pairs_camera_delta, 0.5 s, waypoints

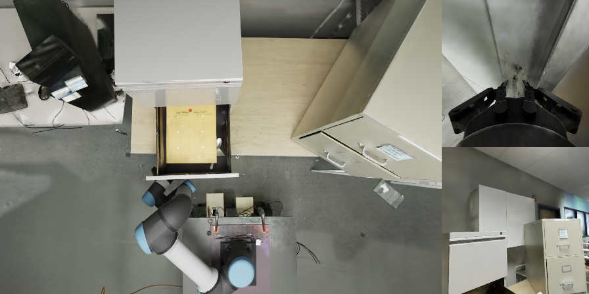R -220 68 1574, 52 -72 47, 1 -54 -84, 34. Camera 1502, 0 -6 -100

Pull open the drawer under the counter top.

position x=+9 y=-12 z=+9 rotation rx=-0.2 ry=+0.2 rz=+0.5 grip=-21
